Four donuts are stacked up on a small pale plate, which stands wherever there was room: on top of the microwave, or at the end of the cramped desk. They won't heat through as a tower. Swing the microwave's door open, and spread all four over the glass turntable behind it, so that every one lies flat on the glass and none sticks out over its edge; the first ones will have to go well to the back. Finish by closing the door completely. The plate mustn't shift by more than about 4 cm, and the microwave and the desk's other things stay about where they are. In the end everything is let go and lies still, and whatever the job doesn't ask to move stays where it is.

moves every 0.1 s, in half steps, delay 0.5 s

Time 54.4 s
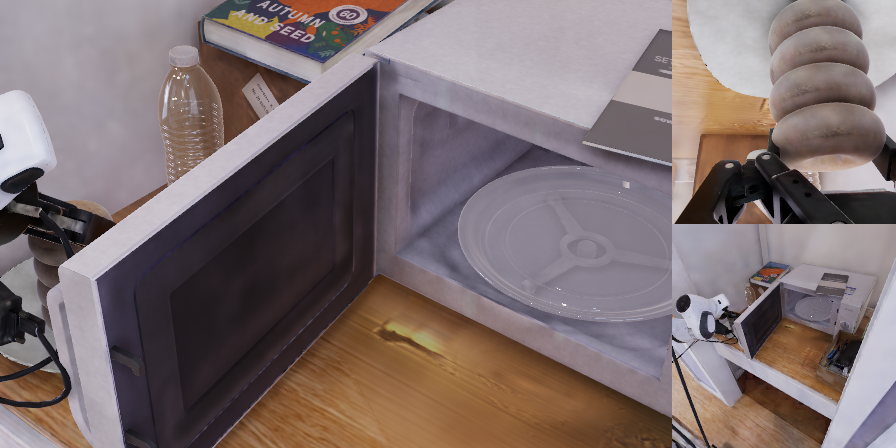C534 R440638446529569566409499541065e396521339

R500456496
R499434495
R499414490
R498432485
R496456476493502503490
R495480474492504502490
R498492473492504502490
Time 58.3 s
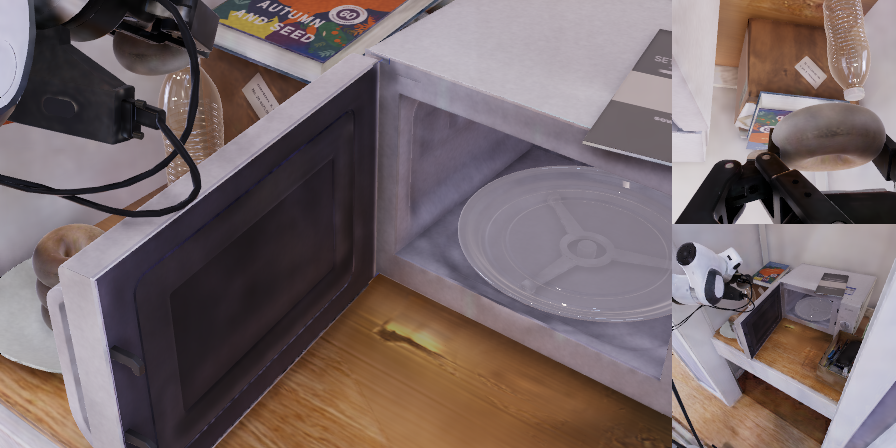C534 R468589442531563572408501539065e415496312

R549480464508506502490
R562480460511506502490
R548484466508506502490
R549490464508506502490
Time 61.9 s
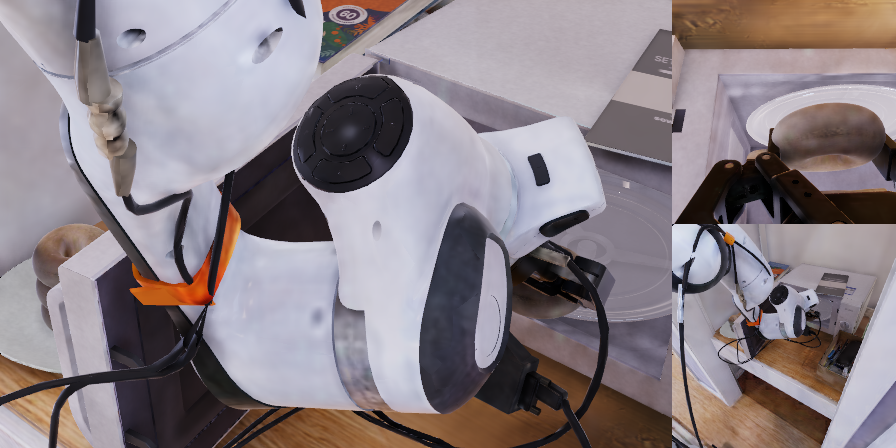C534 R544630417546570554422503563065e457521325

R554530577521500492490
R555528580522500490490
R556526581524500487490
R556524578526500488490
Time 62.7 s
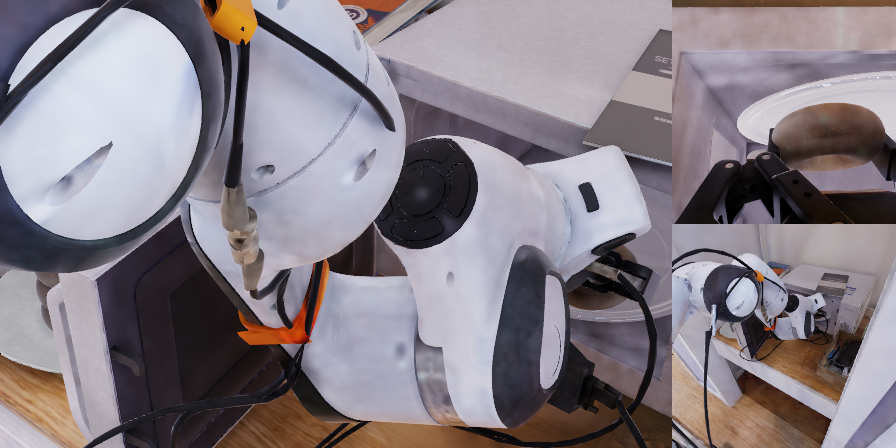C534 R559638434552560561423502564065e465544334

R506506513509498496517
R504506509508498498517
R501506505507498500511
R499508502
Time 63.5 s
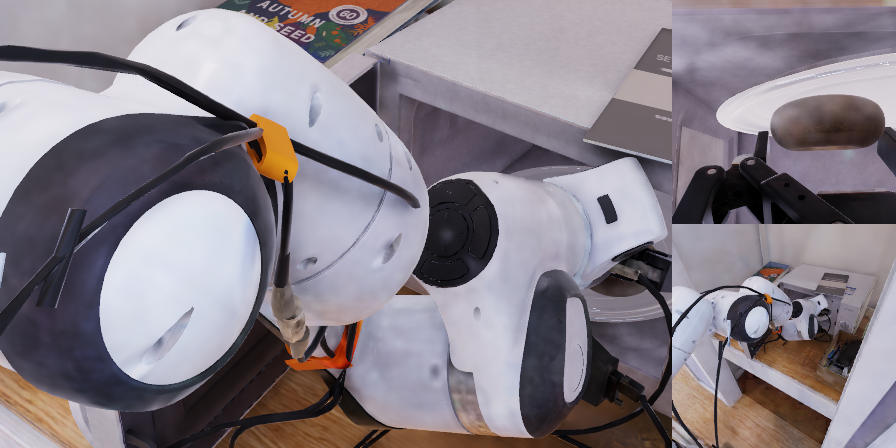C534 R565640443555552566423501563081e468559336

R497498501
hold
hold
R485492482496500502500
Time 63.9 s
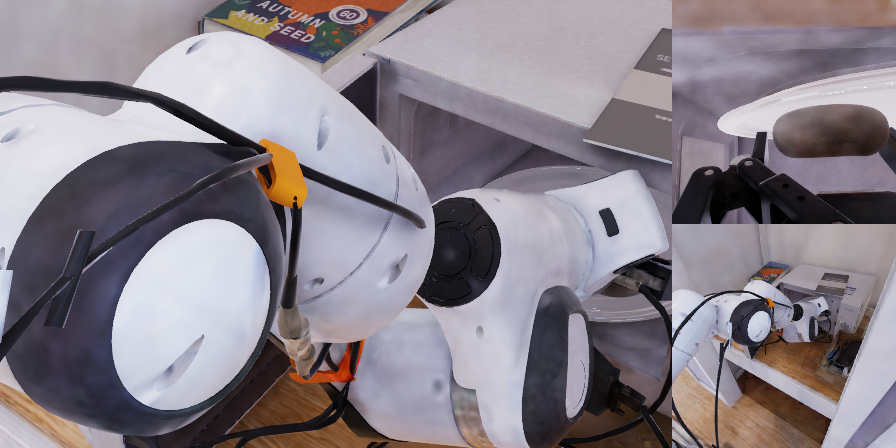C534 R565642443555550567422500563082e469561336

R471482466495502504500
R454470444492502505500
R439462426489502507500
R439462423488502509500e469366486
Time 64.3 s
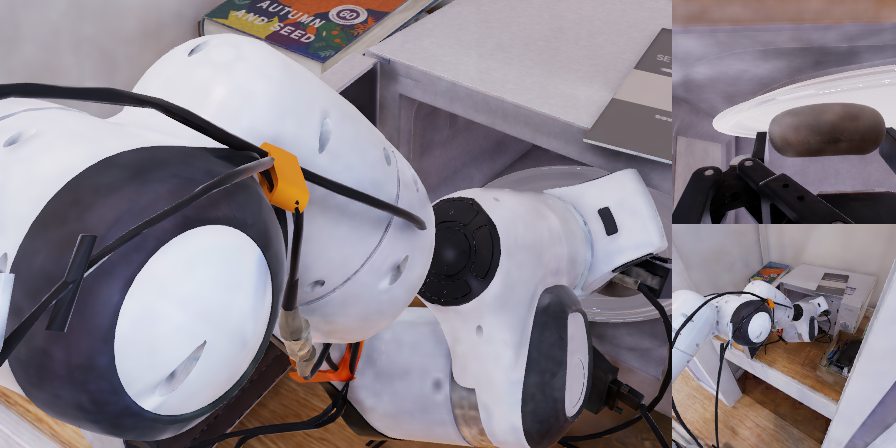C534 R565641443554550567422500563082e469561335

R432456415485502510500e464358478
R427450412485502510500
R423452414483500509500
R408442409483500509507
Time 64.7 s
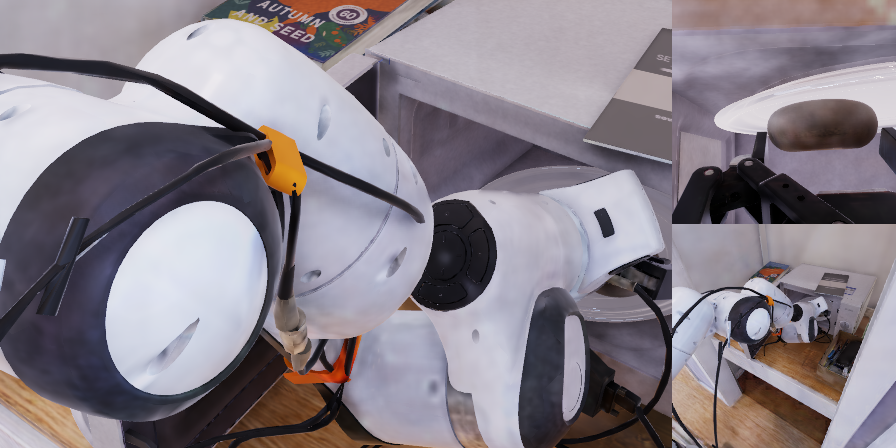C534 R563640441554550568422499562082e468557335

R396432405482498510507
R391424399480498509505
R388418391479496511500
R398426394480498509500e430356415
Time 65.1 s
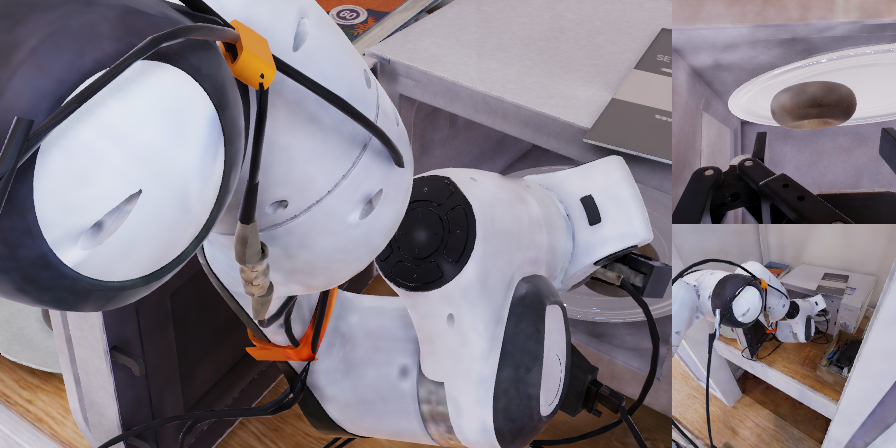C534 R556633433552554566422498563082e464541333

R408436398480500509500
R429462420481500507500
R450482439485500505500
R470496456488500504500
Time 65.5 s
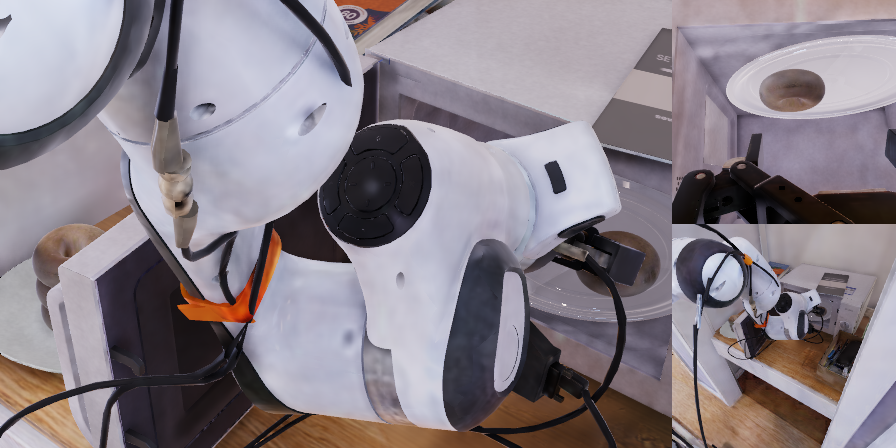C534 R546625426549558565421498562089e459527328

R483504466492502502500
R490506470492502502500
R492504474493502500500
R495498478493502500500
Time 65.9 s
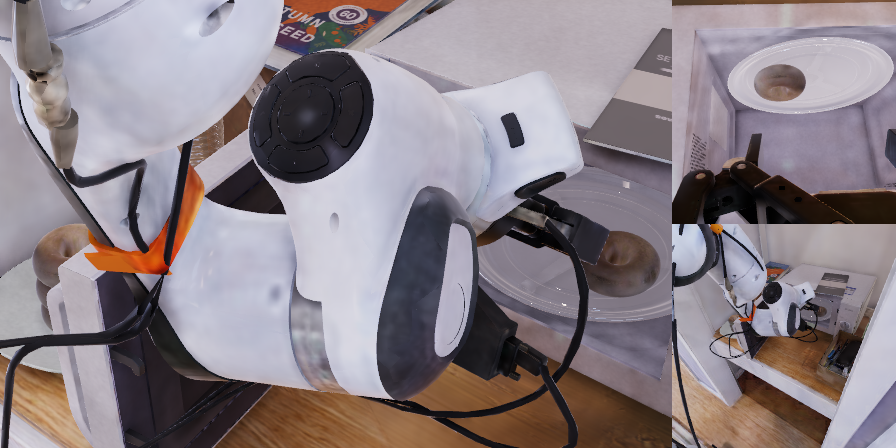C534 R536615417546563562421498561089e452512320

R498494485
R498494492
R498496499
hold
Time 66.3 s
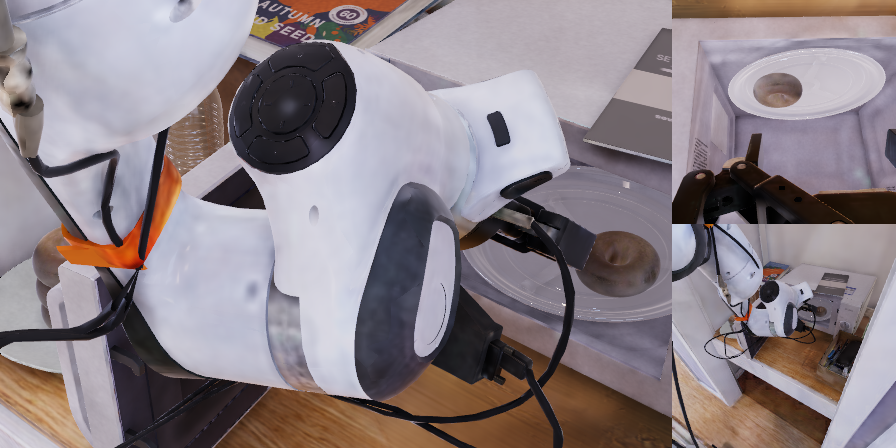C534 R534616414546565561420499561089e451510318

R500504504
R500504504
R501504505
R502502504
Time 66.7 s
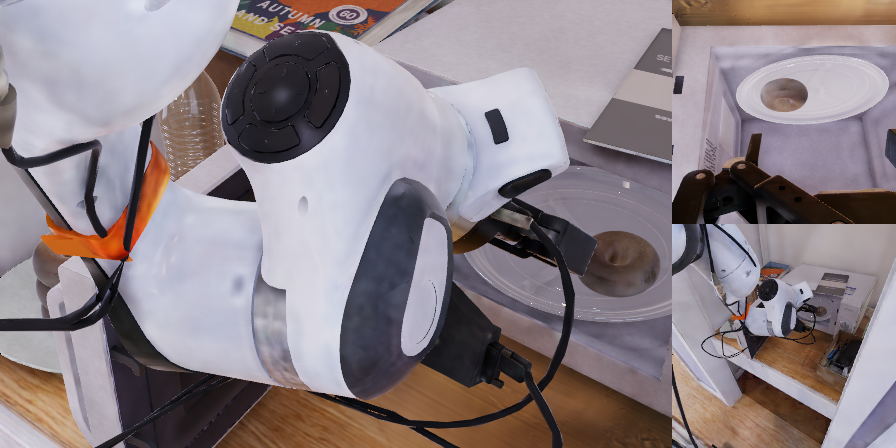C534 R533615412546566559421500561089e450508317

R502502504
R503502502
R503502502
R503502502
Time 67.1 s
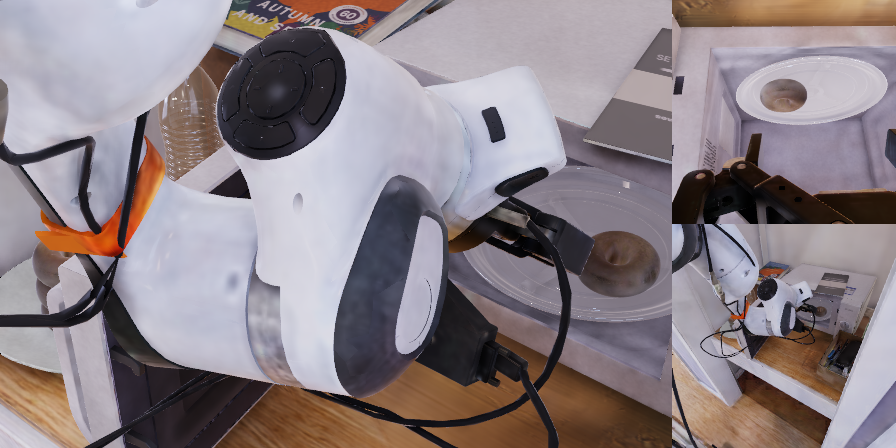C534 R533615412546566559421500561089e449508316

R491482515
R476462528503498499500
R453430547504498498500
R439402559
R421386562502498497500
R408380564502496497500
R406400548
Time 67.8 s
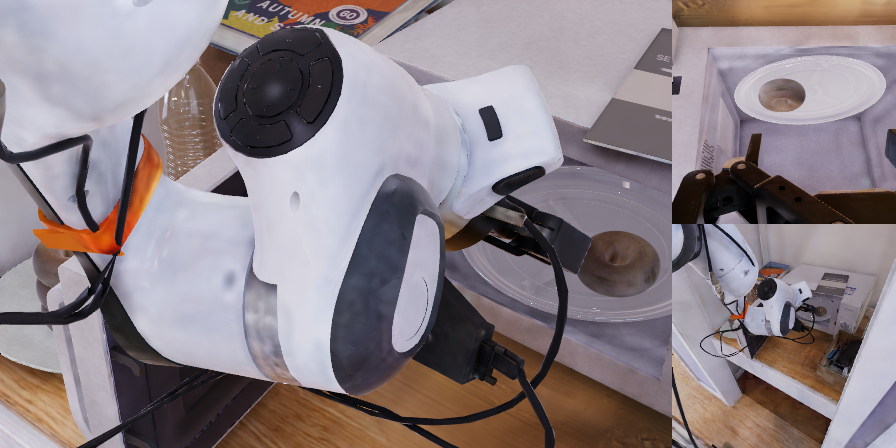C534 R532614413546566559421500561089e448507317

R409426531500494500500
R414446518500494500500
R441466504
R439474501498494499500
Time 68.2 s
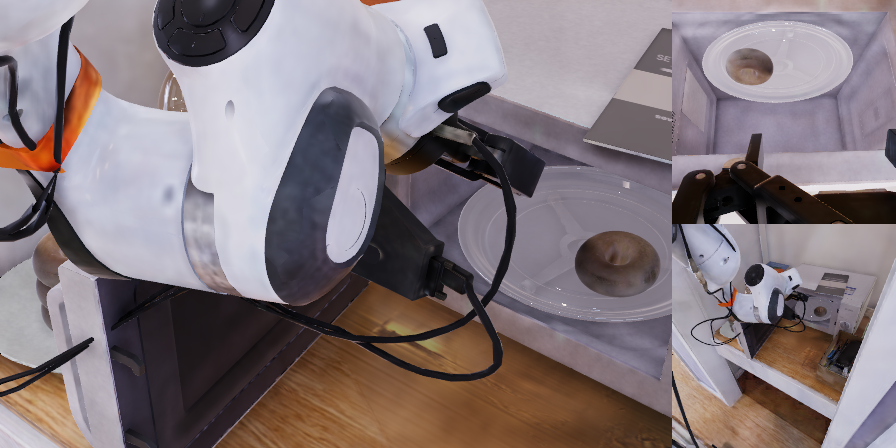C534 R522600425546563562420500560089e439503317

R431480503498490499500
R417480506497488501500
R431482503497490501500
R427486500497490501500
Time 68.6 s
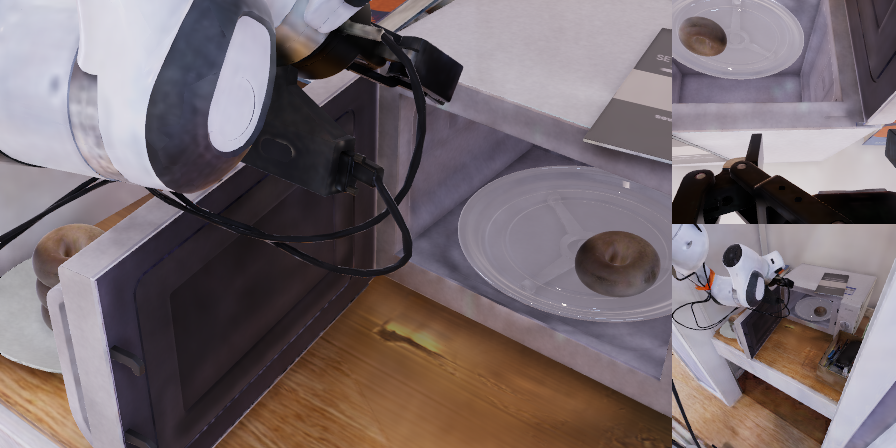C534 R508590432545562564418499558089e428499315

R423490500499490502500
R411494500499488502500
R429494497500490500500
R427494498500488500500
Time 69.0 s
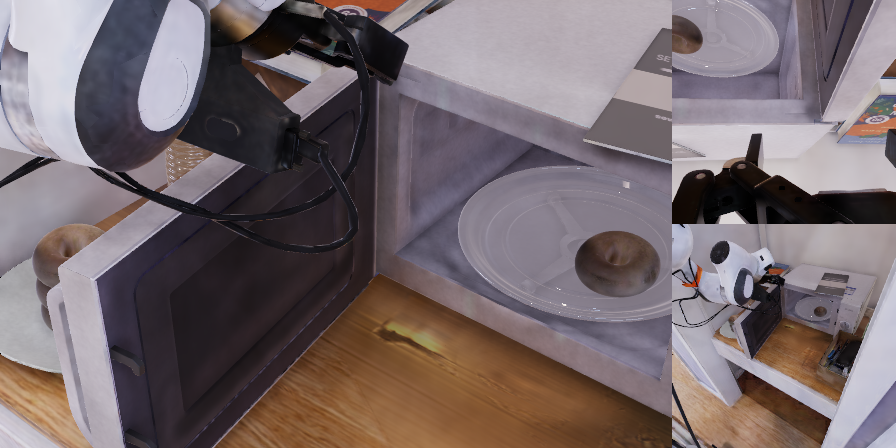C534 R499589434542563565416500554089e424498314

R426494499500488500500
R416492500500486500500
R433490499501490498500
R427490500501488498500
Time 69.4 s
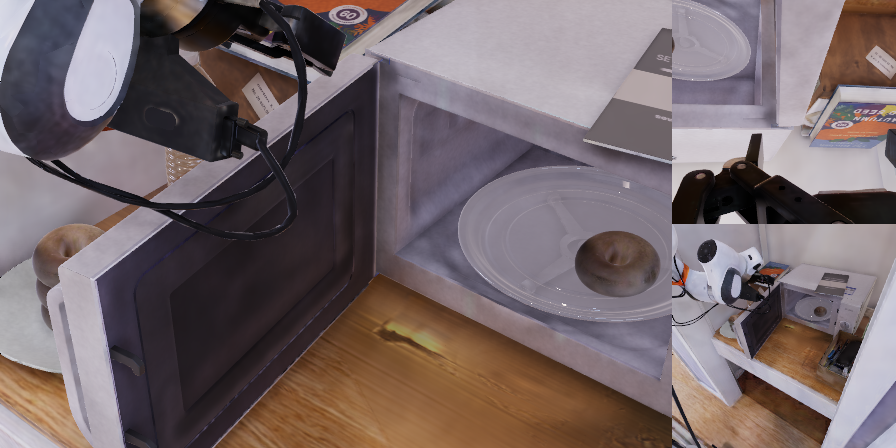C534 R486589437538564567413500550089e419496312

R425492501501488498500
R415492505501486498500
R433490502503488499500
R432494501503488499500
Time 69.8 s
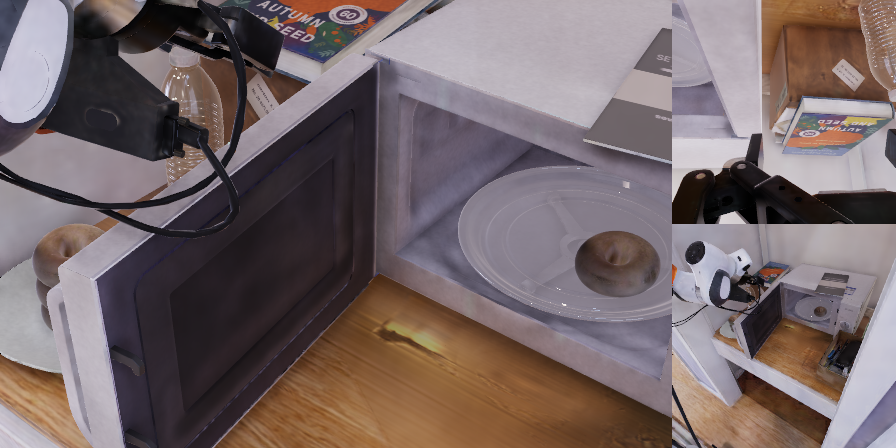C534 R474590438534565568411500545089e415495311

R432498501503490499500
R420500501503488499500
R434496500503490499500
R439510496504492498500
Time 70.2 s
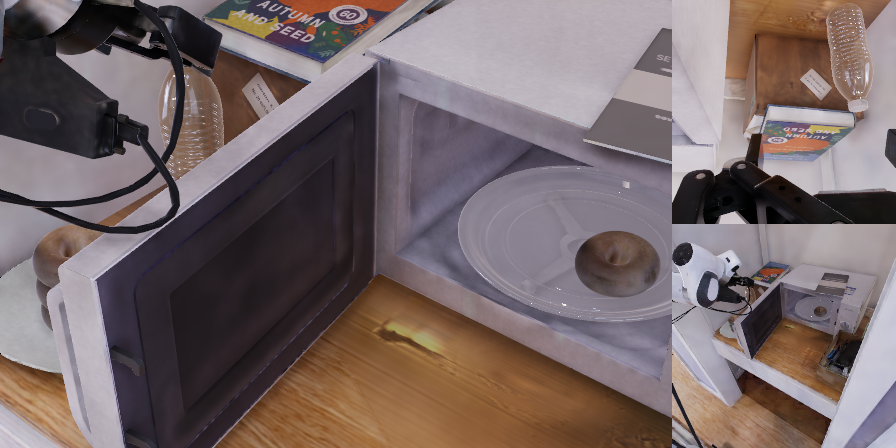C534 R461591440530565570408500539089e411495310

R446524493502496497500
R441540490501496498500
R454532495
R465544493502502497500
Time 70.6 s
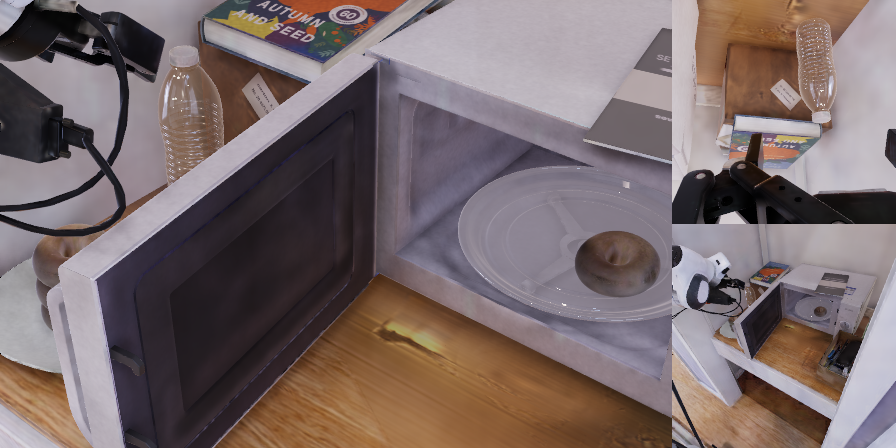C534 R451593440526566570406500535089e408495310

R474556489503506499500
R472570485503508499500
R478558489503506499500
R487562487503508499500
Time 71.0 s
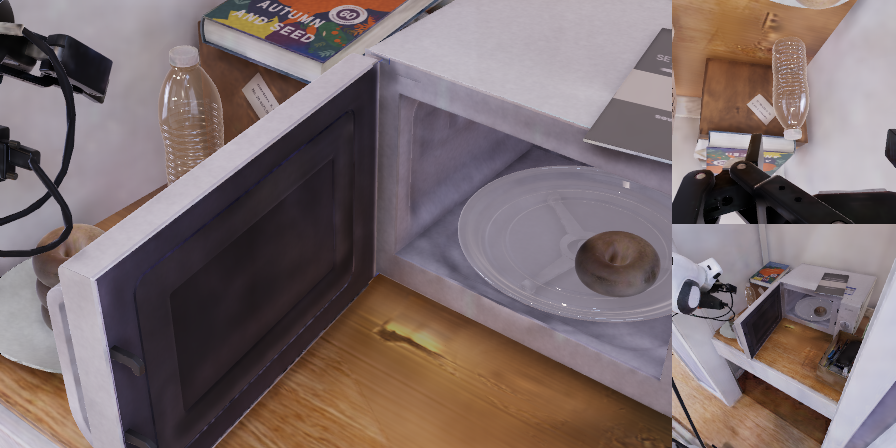C534 R440599439523568570405500531089e404496311

R496562488503510502500
R498562487503512502500
R500558488503510502500
R500540496504508500500
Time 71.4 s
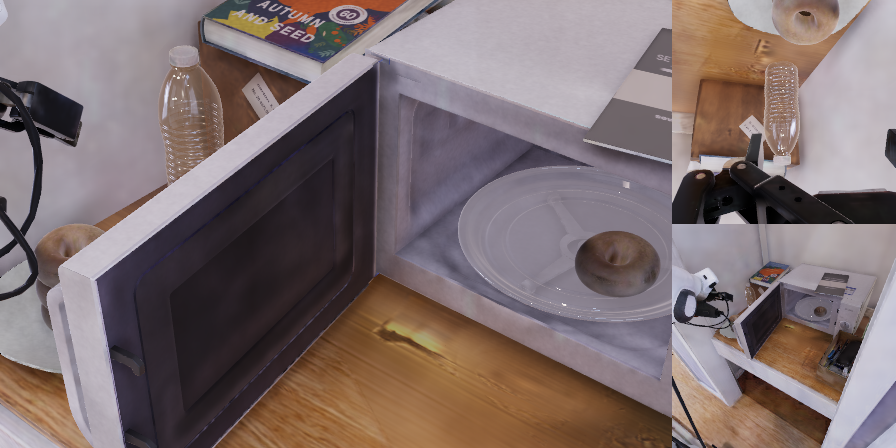C534 R435609435524570568405501533089e400498314

R501532498506506501500
R501526498505506503500
R501522498505506503500
R500520500505506503500
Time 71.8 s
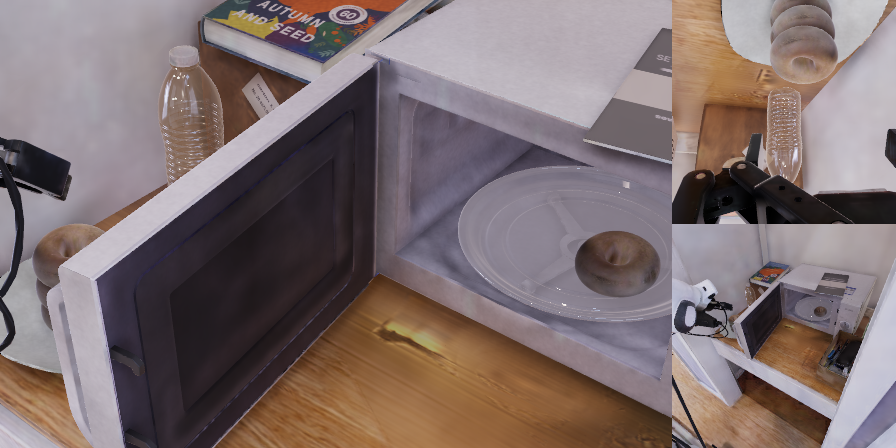C534 R434619432527571565407502536089e397502319

R500516500506506501500
R499514502506504501500
R499514502506504501500
R499514502505504503500
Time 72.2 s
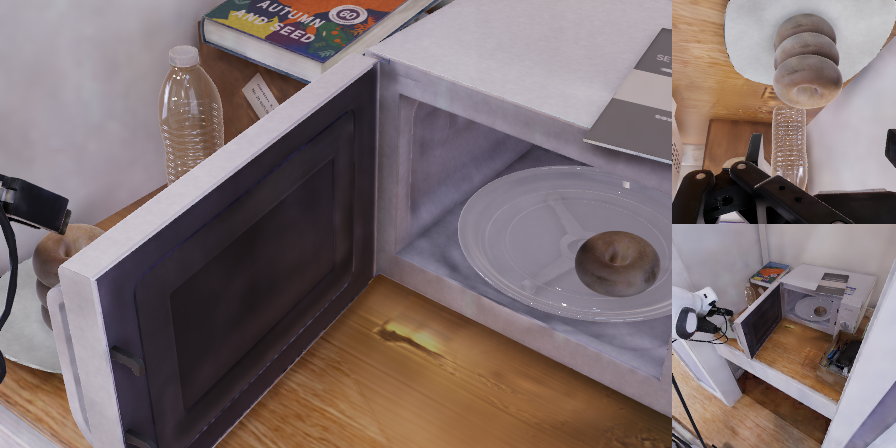C534 R434624431528572564408502538089e395505322

R501510503505504503500
R501504505506504501500
R501500505508504502500
R500496507508502502500
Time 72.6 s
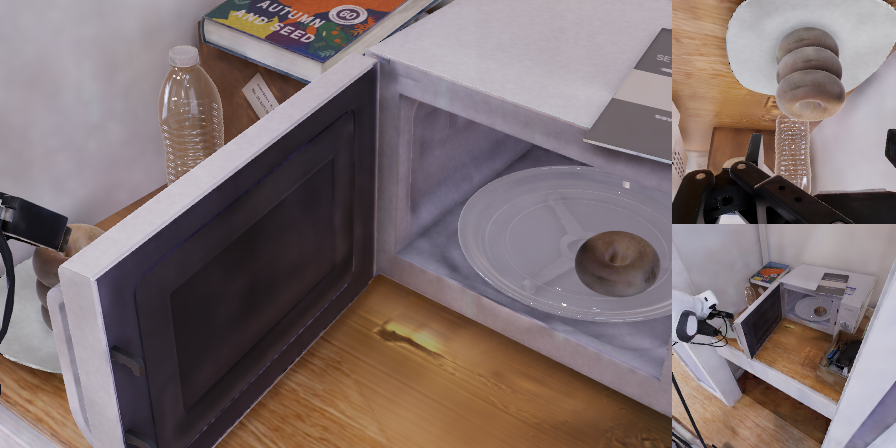C534 R433627430529572563408502539089e394506324

R499496509508502502500
R500496507506502501500
R500496507506502501500
R500498507
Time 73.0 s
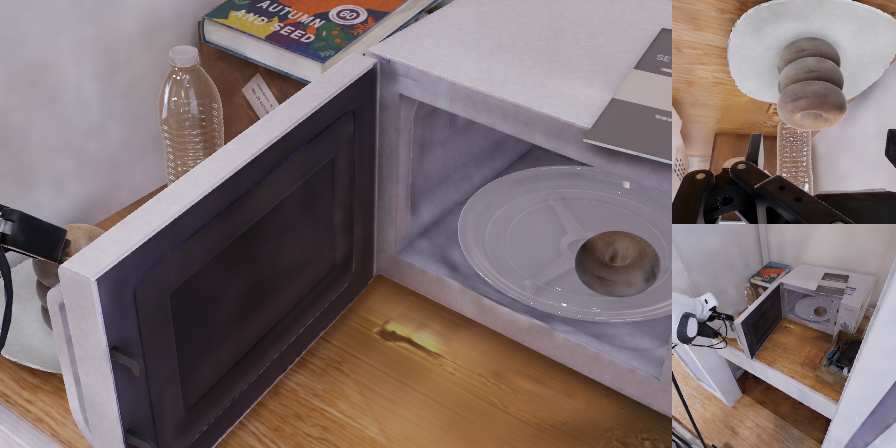C534 R433629429529572562408502540089e393507325

R500498504
R500500504
hold
hold
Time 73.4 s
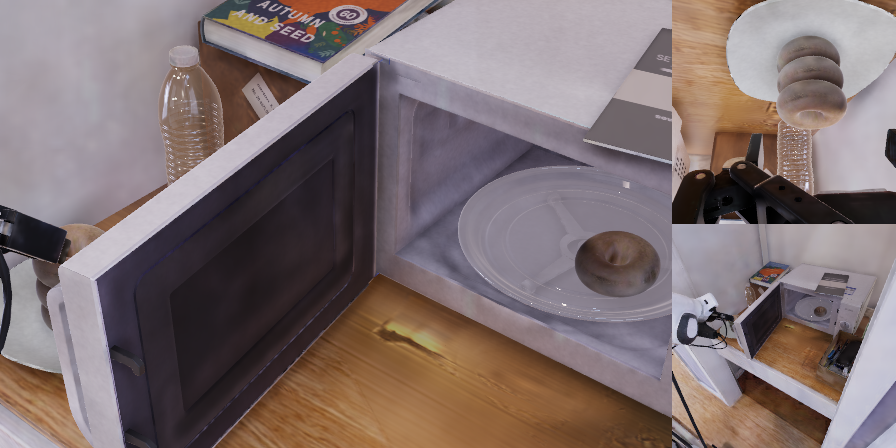C534 R433629429530571563409501541089e393508325

hold
hold
hold
hold
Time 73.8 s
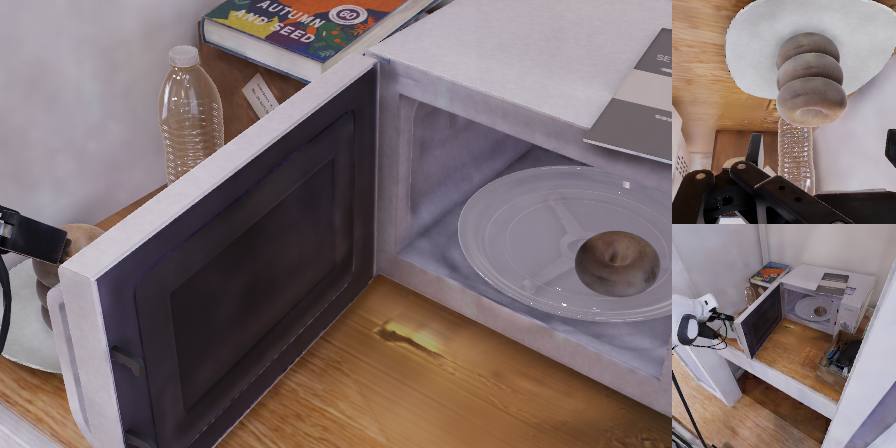C534 R433629429530571564409500542089e393508326

hold
hold
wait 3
R507516511
R512532523
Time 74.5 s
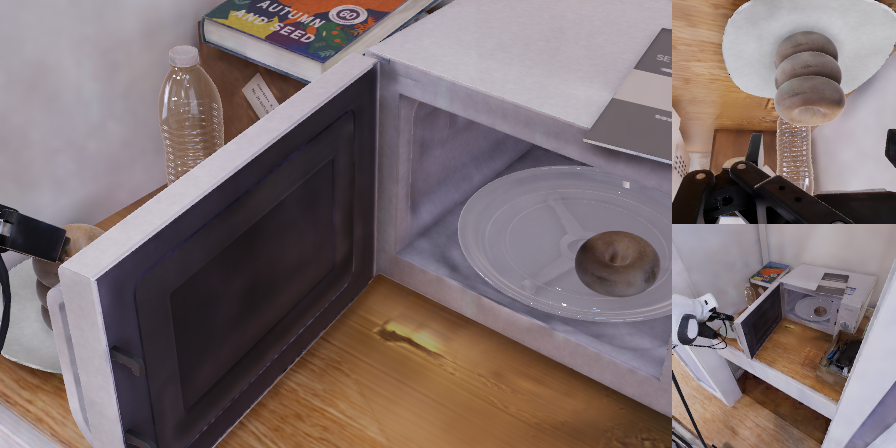C534 R433629430529570565409500541089e393509327

R519552537
R524566549
R524564554
R521556555504500498500
R518546555
R516538554
R515532553
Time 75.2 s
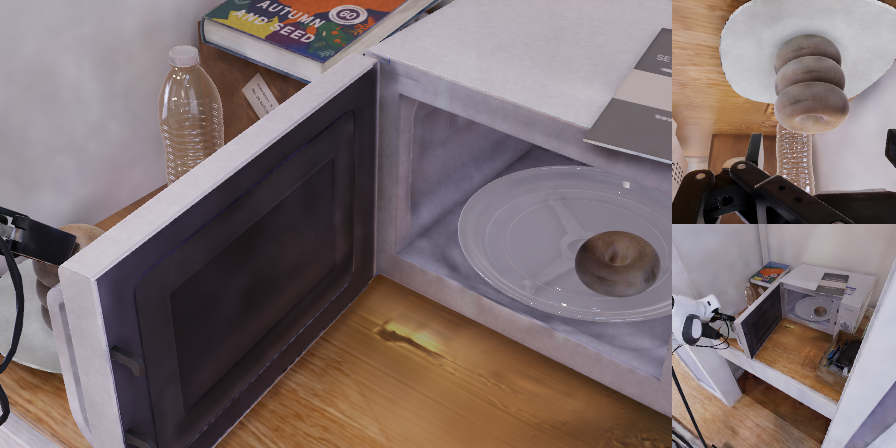C534 R435634433529571564409500541089e394512331

R515526549
R509518536
R503512523
R497506512
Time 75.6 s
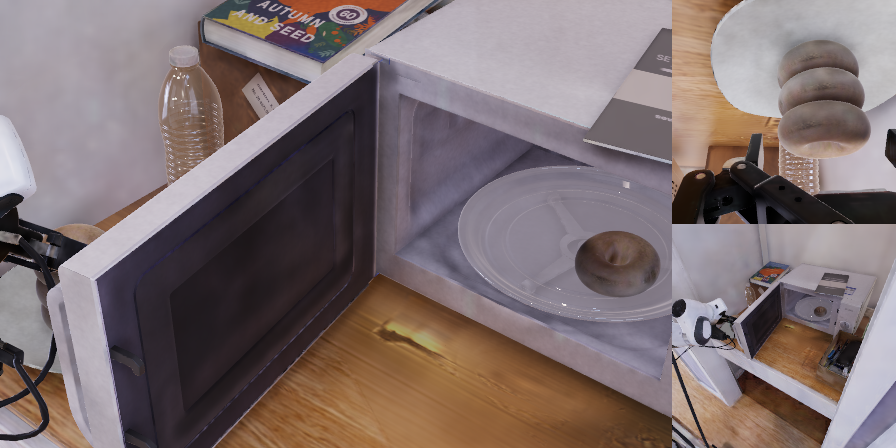C534 R438641439530571564409501541089e396519338

R494502506
R493500503502500501460
R497500501502500501460
R498500499500500500460
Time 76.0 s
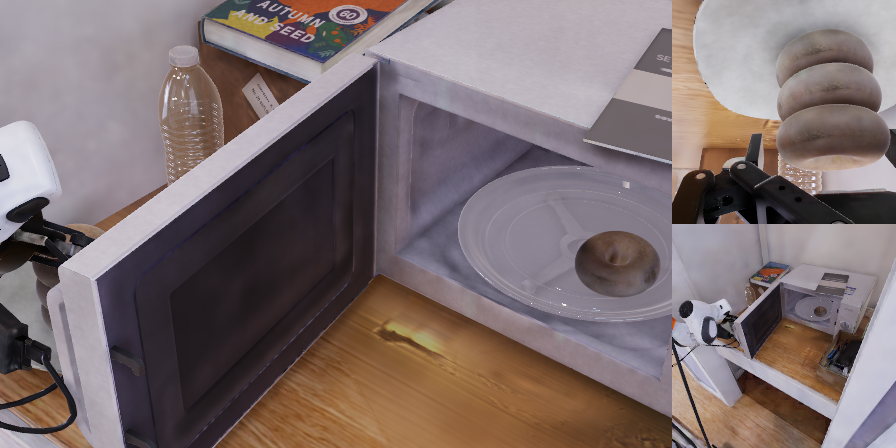C534 R441645446530570565409501541089e397525342

R501500498500500500460
R501498498500500500460
R501498498500500500460
R501498498500500500460
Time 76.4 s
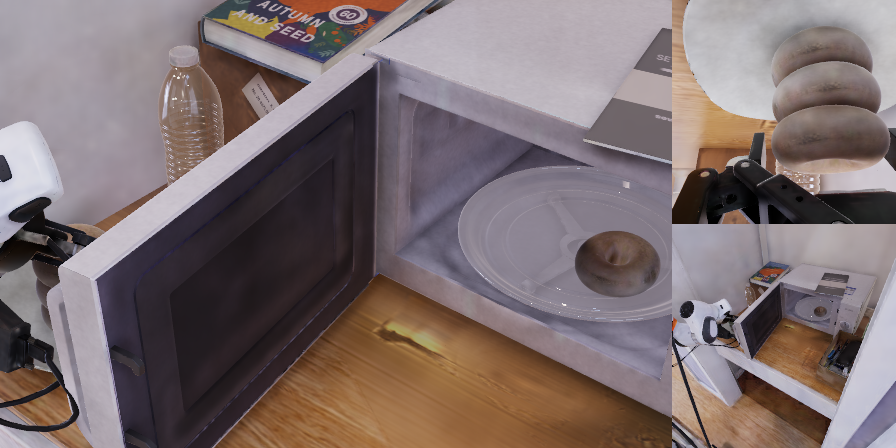C534 R441645446530570565409500541081e397526343

hold
hold
hold
hold
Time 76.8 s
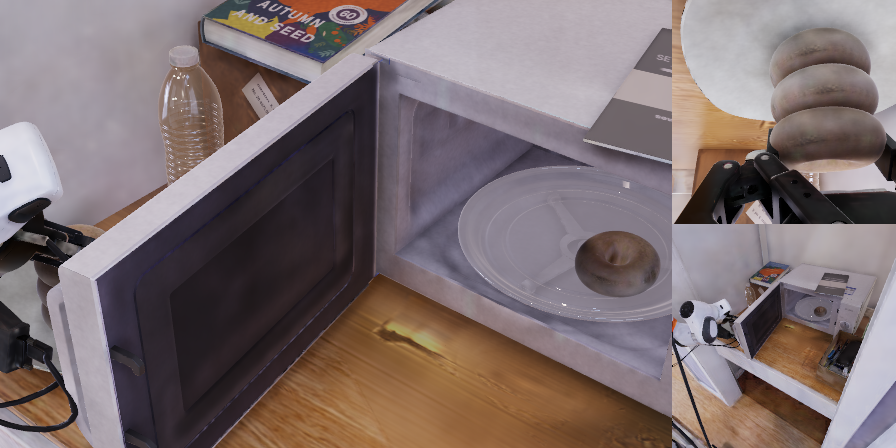C534 R440645446530570565409500541066e397526343

R499478497
R499456497
R499432495
R499416490
R499434483
R497460477494500499490
R497482475494500499490
R499496474492500498490
R500498477492500498490
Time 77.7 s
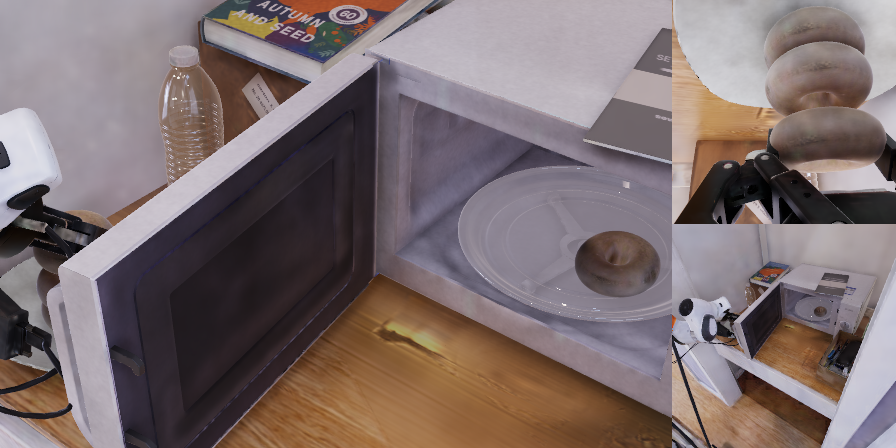C534 R441639449529568567409498541066e398523341

R501496479493500496490
R500494484
R499494490
R499496495
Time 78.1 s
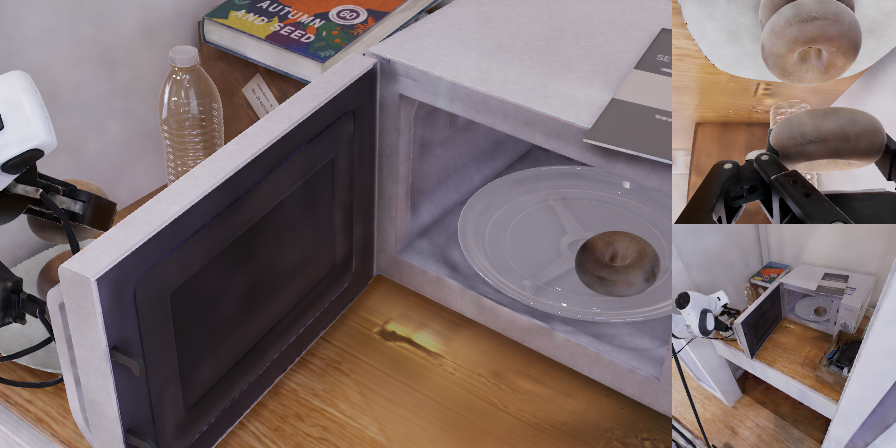C534 R440634448529568567409498541066e398519338

hold
hold
hold
hold
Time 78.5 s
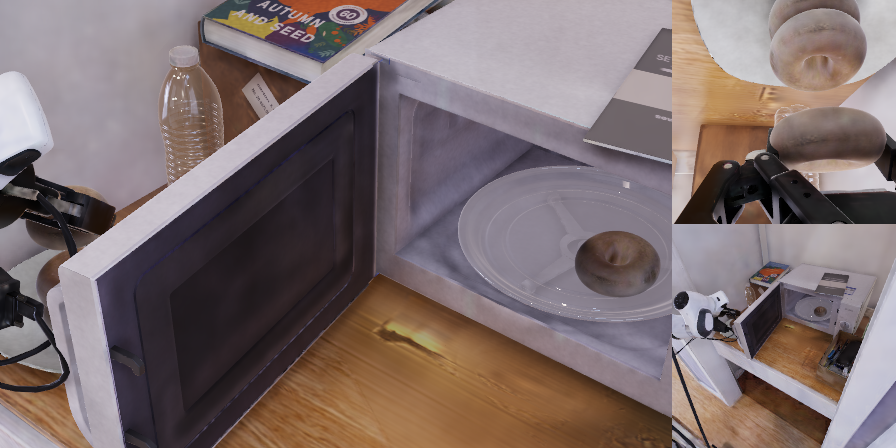C534 R440634446530569566409500541066e397518337

hold
hold
R503474507502498501490
R505448510503494499490
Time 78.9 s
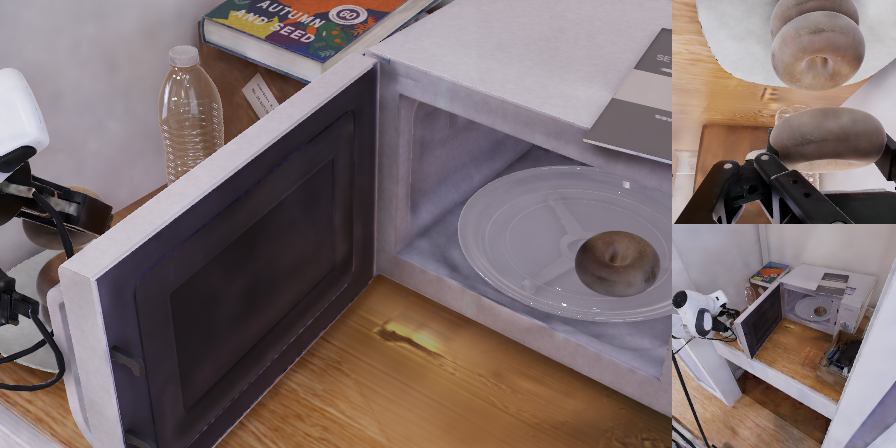C534 R440634445530570565409501541066e396517336

R511404516504490500490
R512372519505488499490
R518352516505486499490
R523344509504484500490
R539350493504486500490
R556358480505490499490
R572390466505494499490
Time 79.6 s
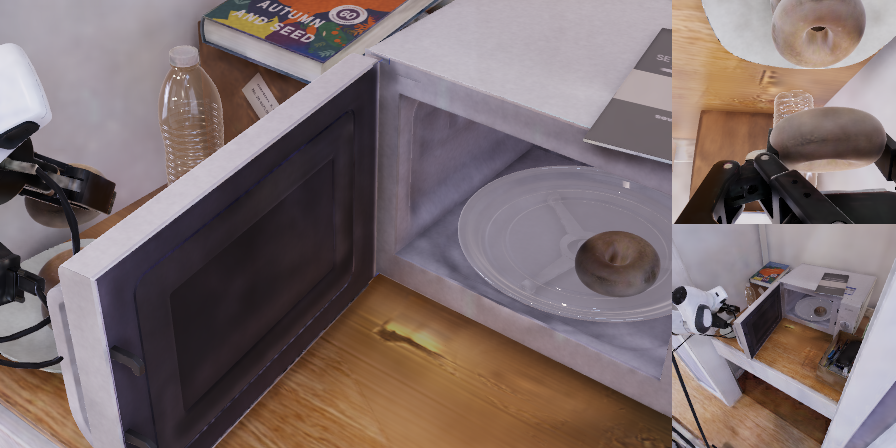C534 R441626448529568567408501539066e398514333

R575420461504498498490
R574444458504500498490
R551466470
R551476470503502499490
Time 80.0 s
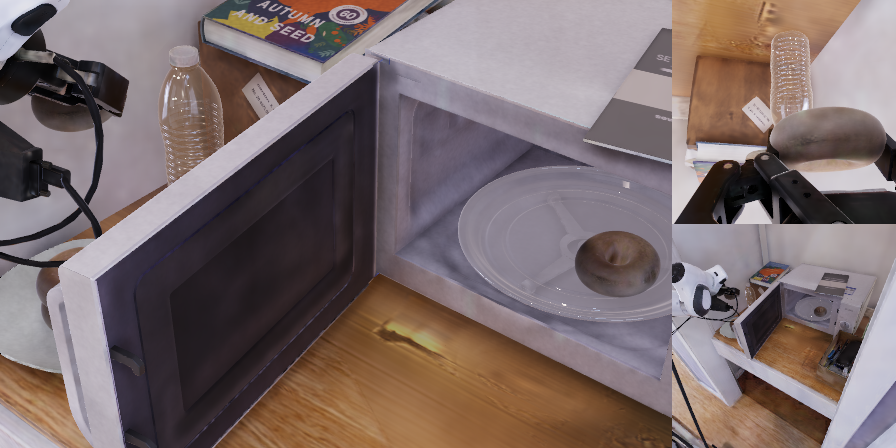C534 R446604451526565571406500534066e405504323

R556480469503504499490
R568480464504506498490
R554482472
R559480472505504499490
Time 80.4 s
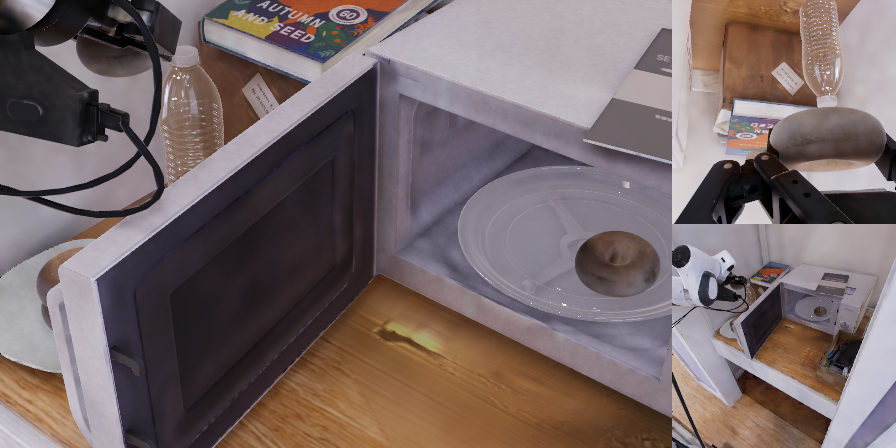C534 R459591446527563573406500535066e412497314

R563478470507504497490
R575476466508506498490
R556478473509506501490
R556480473509506501490
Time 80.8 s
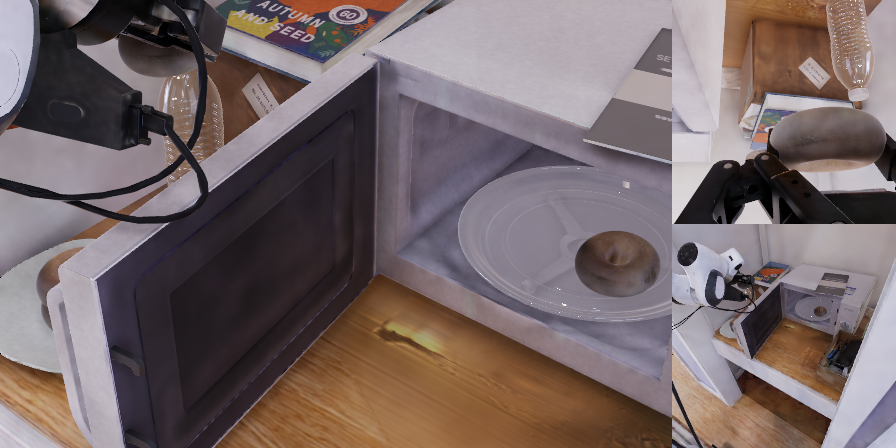C534 R470588440531563572408500539066e417495310

R558480474509506501490
R567480470509508501490
R554482476509506501490
R555492475509506501490
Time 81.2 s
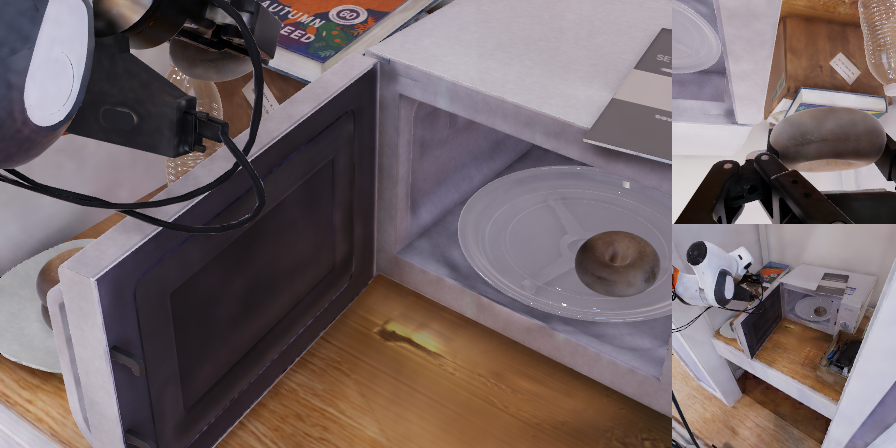C534 R481586435534562571409502542066e420494308

R558500474508508502490
R568508469508510502490
R555506479506508501490
R554520481505506503490
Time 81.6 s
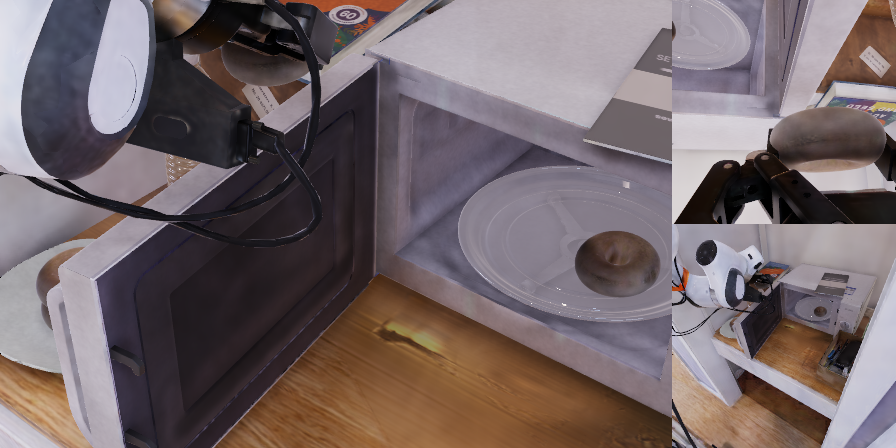C534 R492585429538561570411502546066e424494306

R554534484502506504490
R564546483501508505490
R555538491502508504490
R552548499502508504490
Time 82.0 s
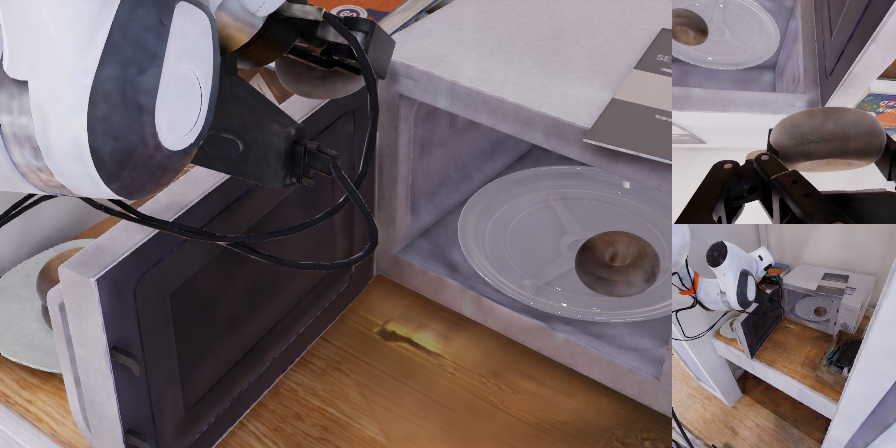C534 R502585423541560568413502550066e427494304

R550558502501508505490
R555570503500508507490
R547558507501506505490
R548562506501506505490
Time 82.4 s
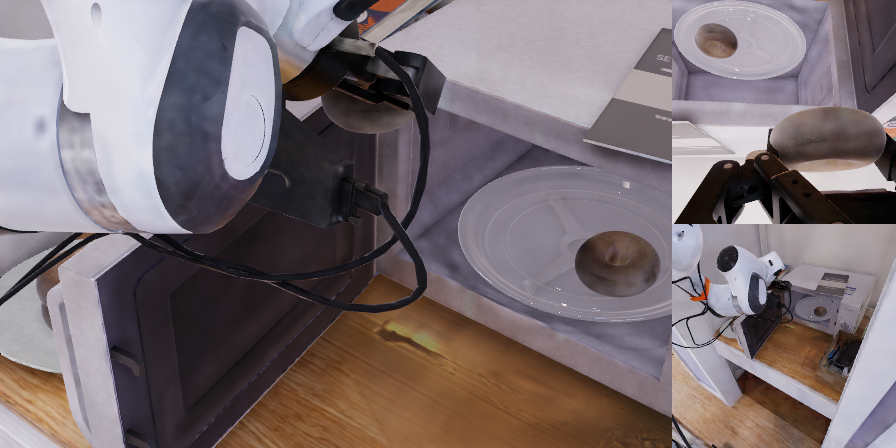C534 R510590417543563565415502553066e430494305

R548568506501506505490
R552576503499506506490
R543564507501504505490
R545568511501504505490
